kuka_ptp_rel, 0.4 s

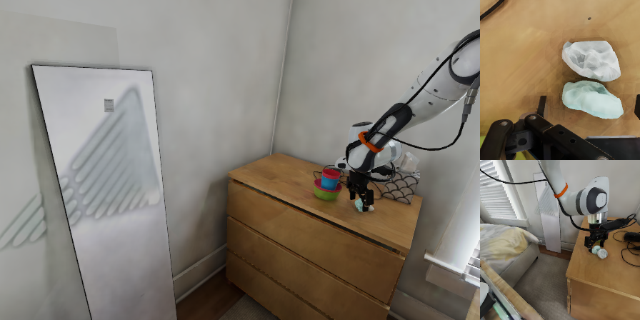R joints -27 37 -5 -110 -17 146 -76, 508 -352 18, -12 -18 -98, -85 53 1, 89. Camera 164 589 516, 71 -60 -36, -62 -78 7

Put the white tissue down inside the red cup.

PTP_REL {A1 1.32, A2 0.38, A3 -1.14, A4 0.34, A5 1.09, A6 -0.05, A7 7.78}
GRIP(48.6)
